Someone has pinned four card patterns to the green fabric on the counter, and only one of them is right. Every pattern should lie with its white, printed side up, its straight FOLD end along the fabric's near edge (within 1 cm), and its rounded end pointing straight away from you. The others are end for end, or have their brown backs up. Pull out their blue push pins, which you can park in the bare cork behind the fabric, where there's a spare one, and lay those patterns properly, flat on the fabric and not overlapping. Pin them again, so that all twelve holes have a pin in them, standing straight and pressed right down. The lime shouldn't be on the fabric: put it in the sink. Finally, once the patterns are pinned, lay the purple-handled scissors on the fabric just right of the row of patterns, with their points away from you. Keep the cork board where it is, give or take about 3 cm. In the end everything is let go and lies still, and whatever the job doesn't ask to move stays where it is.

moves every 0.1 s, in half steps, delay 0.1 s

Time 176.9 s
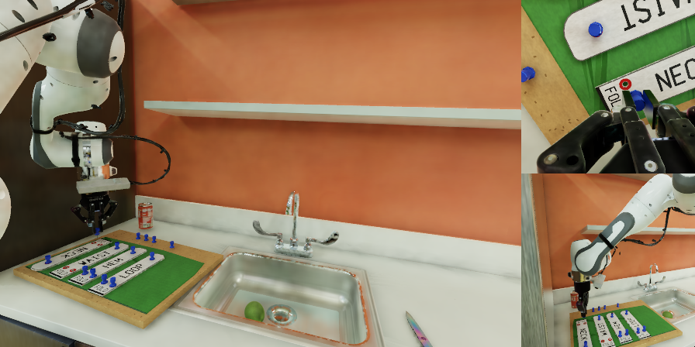C509 R370588448502600500432501427012e416464354

R521478430
R521486424
R520488420
R520488420507500505490
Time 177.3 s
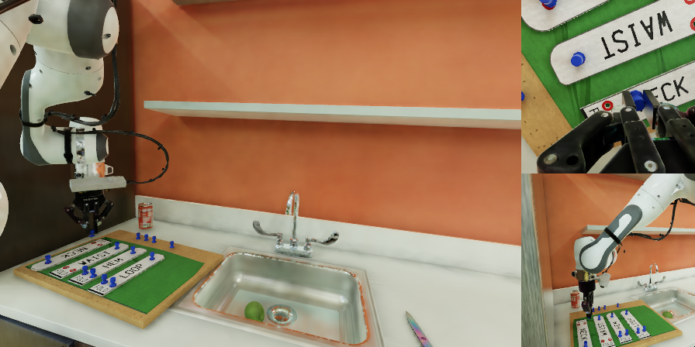C509 R372587438503600497432500427012e417459349

R519486418508500507490
R519486415508500507490
R519484415508500507490
R520482420508502504490
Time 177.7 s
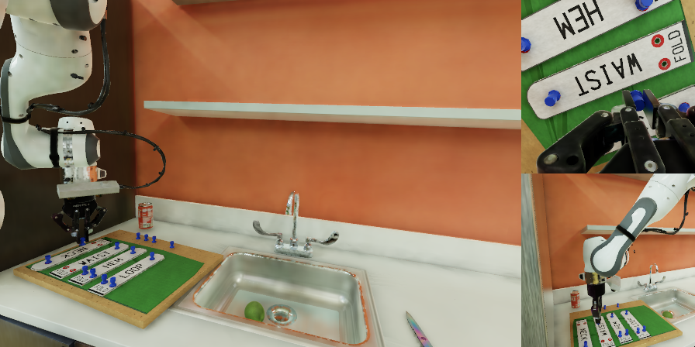C509 R375588421502600497432499427012e417451339

R518486429508502504490
R513488443508500504490
R508490463509500505490
R504502486509500505490
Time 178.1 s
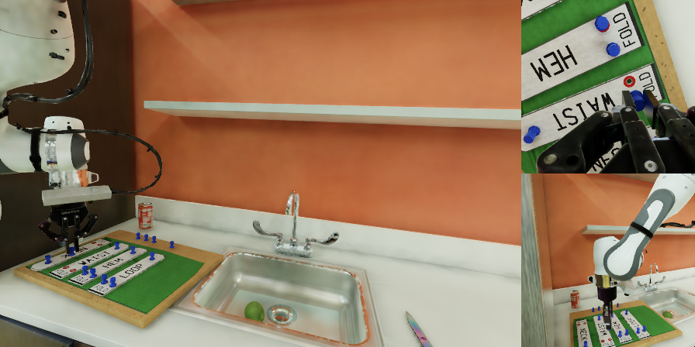C509 R378588408502600497432499427012e416446331

R499510506509500505490
R495514519508500507490
R494512528507500505490
R493512533507500505490
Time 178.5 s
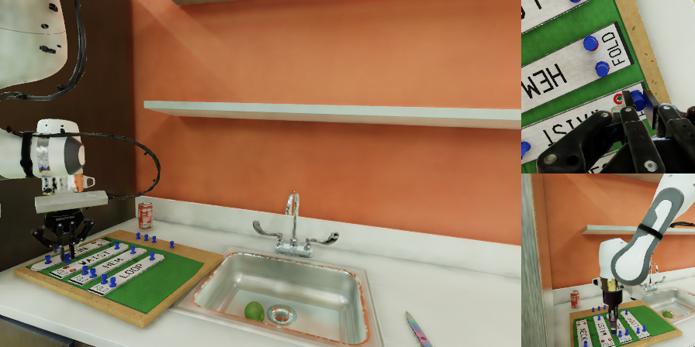C509 R379590404502600498432500427012e416445329

R493514536507500505490
R493518539508500504490
R493516539508500504490
R490518539508500504490
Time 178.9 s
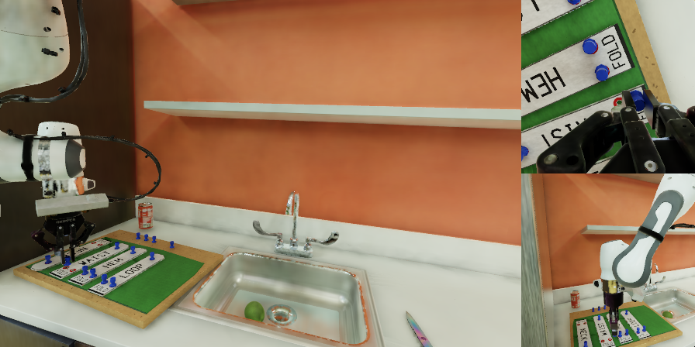C509 R379592404502600498432500427012e416446330

R487518538507502505490
R486512537508502504490
R486508537508502504490
R486504537507502502490
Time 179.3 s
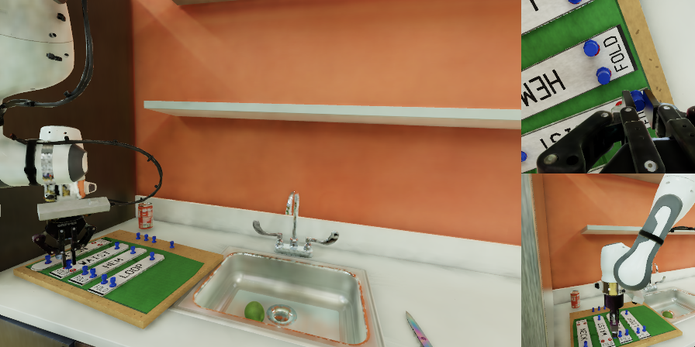C509 R380594404501600498432499426012e417447332

R486502537507502502490
R486502537507502502490
R486500537507502502490
R488502533505502503490
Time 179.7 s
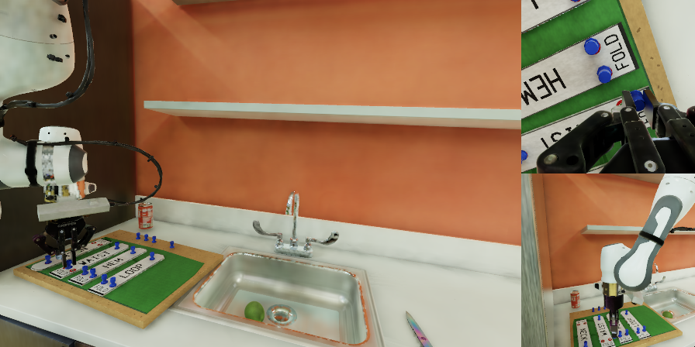C509 R379594405501600499432500427012e417447332

R490502526
R494502518
R496502508
hold
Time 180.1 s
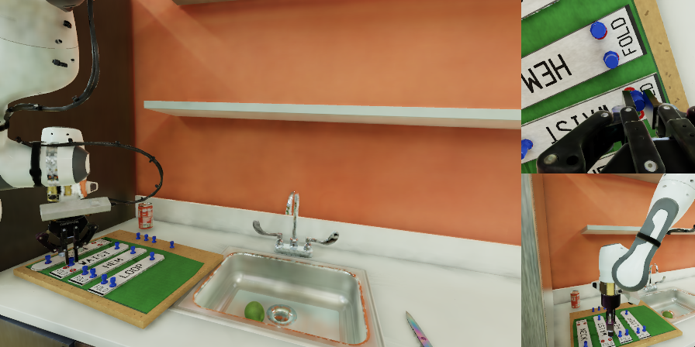C509 R378594409500600501431500427012e417448334

hold
R502498496
R502496496
R502496496
R502496496
R502496496
R502496496
R502496496
R502496496
R501498502
R499498506
R499500506
R499500506
R499502506
R499502506
R499502506
R499504506
R499504506
R499504506
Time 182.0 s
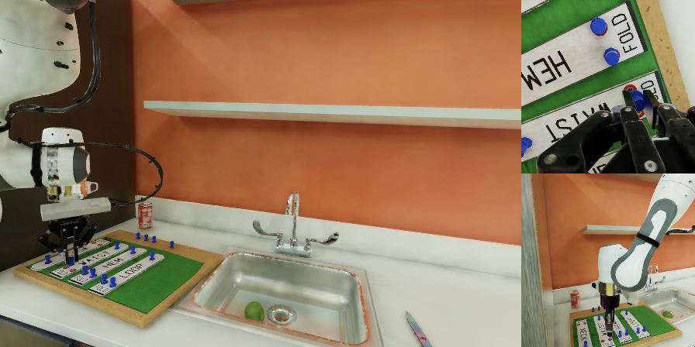C509 R377594409500600501432501427012e417448335

R499506506
R499506506
R498508504
R497508502
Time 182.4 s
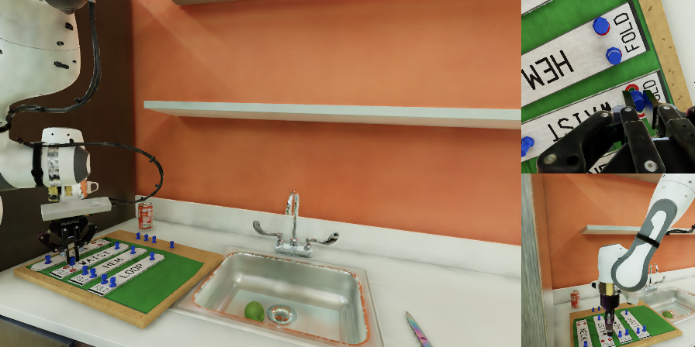C509 R378594410500600501431501427012e417448335

R498508501
R497506500
R498506501
R498506501
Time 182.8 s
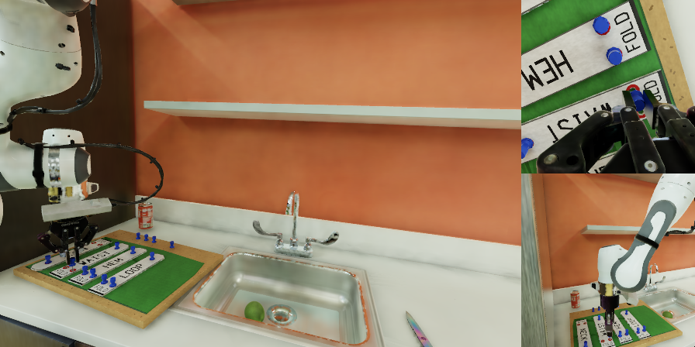C509 R378595410500600501431501427012e417449336

R498504501
R498504501
hold
R500502500
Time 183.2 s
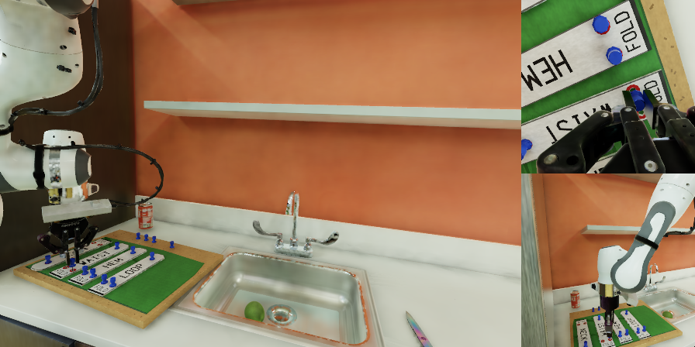C509 R377596410500600501431500427012e417449337

hold
R500502500
R500502500
R499504498
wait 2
R502502499
R502502499
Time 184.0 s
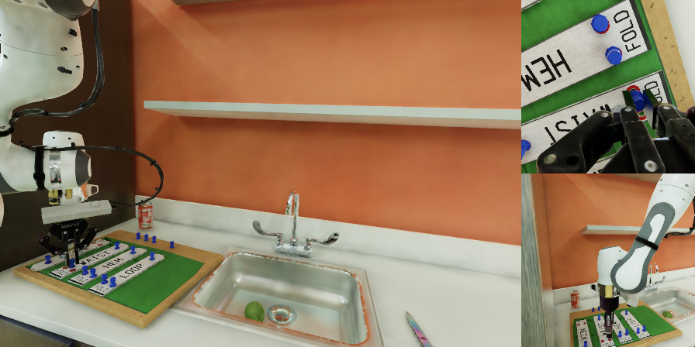C509 R377597410500600501431500427012e417450337

R502502499
R500504500
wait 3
R500502500
R500506500
R500510500
R500516500
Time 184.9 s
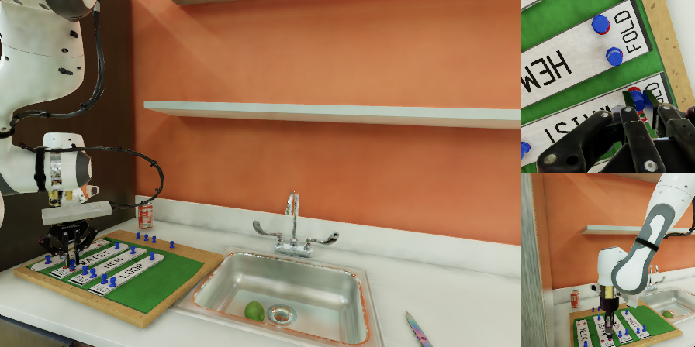C509 R377597410500600501431501427012e417450338

R500520500
R500522500
R500518500
R500514500
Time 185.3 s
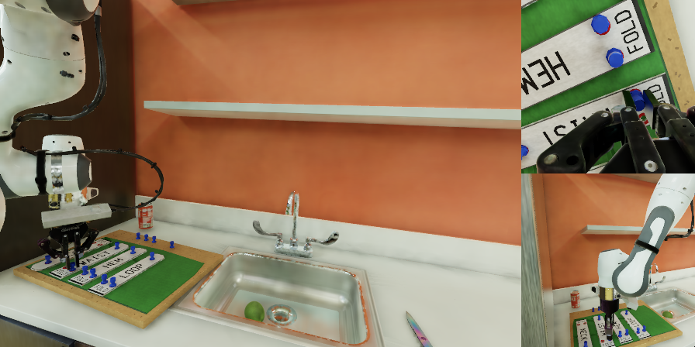C509 R377599410500600501431501427012e417451339

R500514500
R500514500
R500514500
R500514500
R500514500
R500514500
R500514500
R500514500
R500514500
R500514500
R500514500
R502516499501500502490
R502518499502500503490
R502518496505500503490
R503520495507500505490
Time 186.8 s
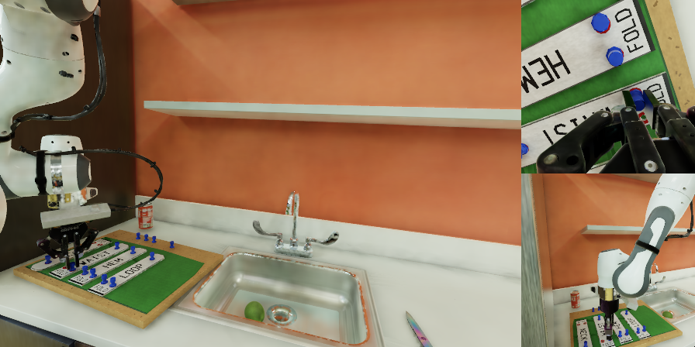C509 R377599410500600503432502427012e417450338

R503520495505500503490
R503520495
R503520495
R503520495
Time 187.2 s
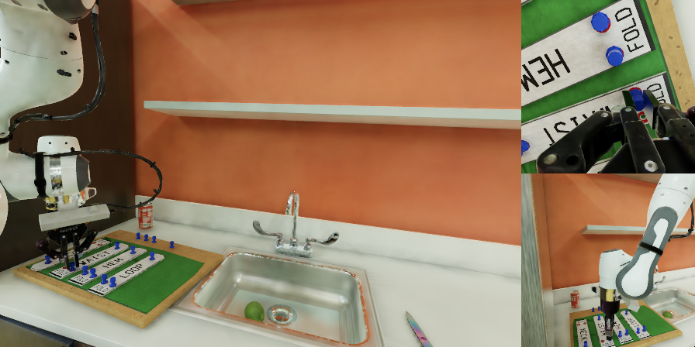C509 R377599410500600505432504427012e416450338

R503520495
R503520495
R503520495
R503520495
R503520495
R503520495
R503520495
R503520495
R503520495
R503520495
R503520495497500500490
R503520495496500495490
R503520495495500494490
R503520495494500492490
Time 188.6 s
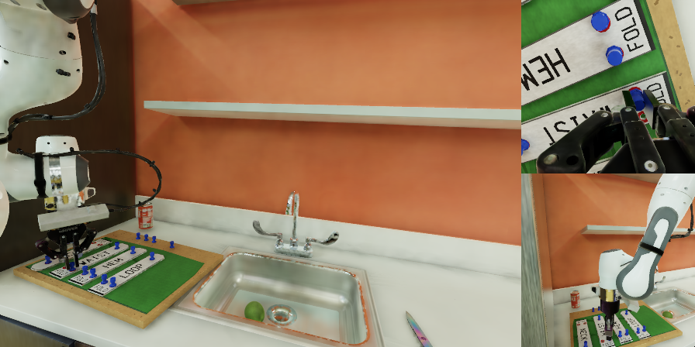C509 R377599410501600506432505427012e416450338

R503520495493500491490
R503520495489502493490
R505520496489502496490
R505520496486502498490
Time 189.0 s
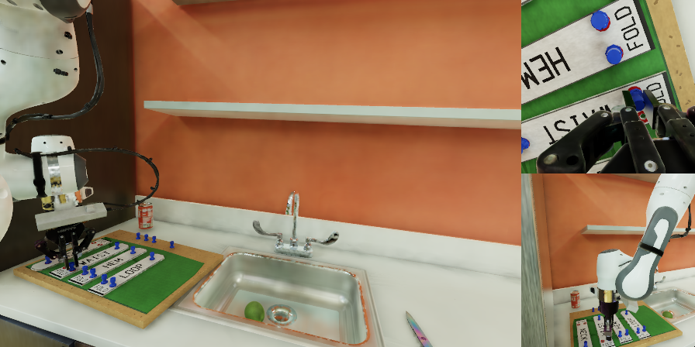C509 R377599410504600506432507427012e415450338

R505520496486502501490
R505520496484502502490
R505520496483500504490
R505520496482500507490
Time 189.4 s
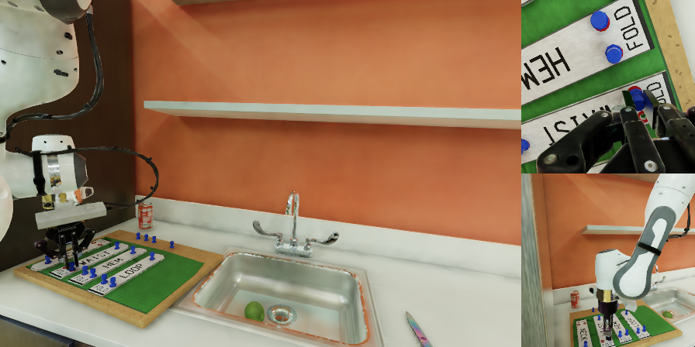C509 R377599410505600504432506427012e415450338

R506520495482500507490
R506520495486500508490
R506520495487498510490
R506520495492498512490
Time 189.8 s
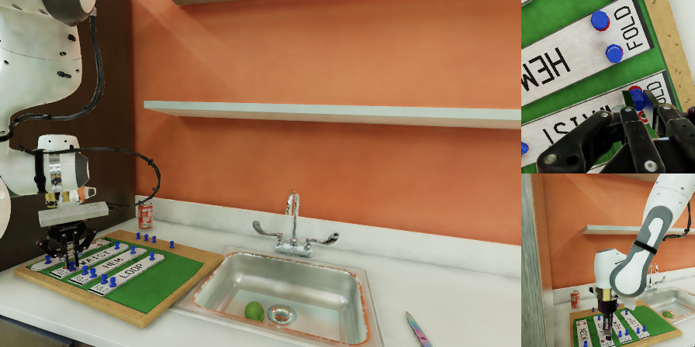C509 R377599411503600501431503427012e415451339

R506520495494498512490
R506520495494500512490
R506520495496500514490
R508520494497500512490
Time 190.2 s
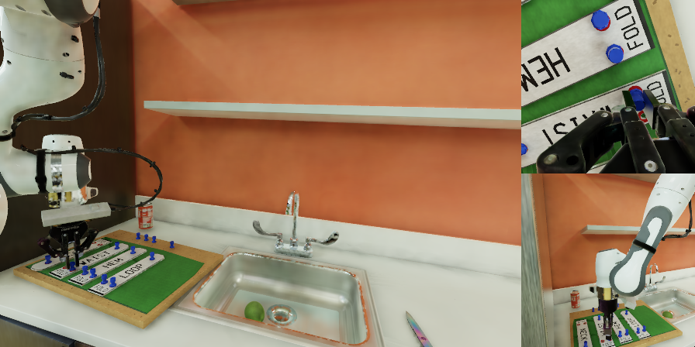C509 R377599411501600500431501427012e416451339

R507520492499498511490
R505520493501498507490
R505520493501498504490
R505520493501498502490
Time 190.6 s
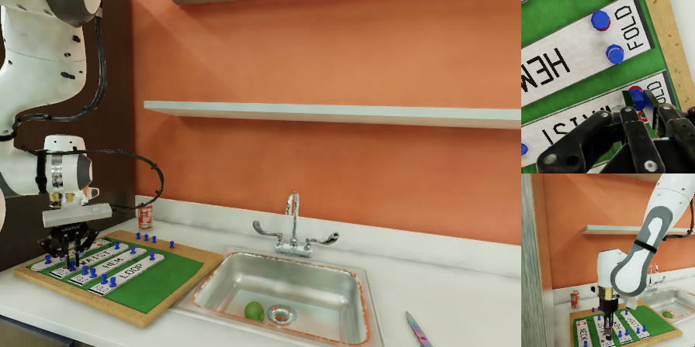C509 R377599411499600501431500427012e417451339

R505520493502498499490
R505520493
R505520493
R505520493
